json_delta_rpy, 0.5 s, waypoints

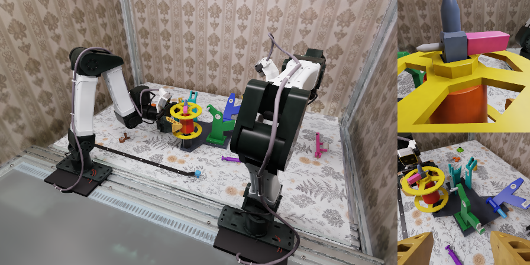R 263 -204 273, 42 79 -45, 89 -46 1, 53. L 251 26 137, 2 -100 0, -100 -2 -1, 74. Camera -405 -304 598, 76 31 -58, 38 -92 0

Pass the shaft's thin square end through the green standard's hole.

{"right": {"position": {"x": 0.0, "y": 0.2, "z": 0.2}, "grip": 0.58}, "left": {"position": {"x": 5.0, "y": -1.6, "z": -0.9}, "rotation": {"roll": 0.0, "pitch": 0.9, "yaw": 0.7}, "grip": 0.76}}
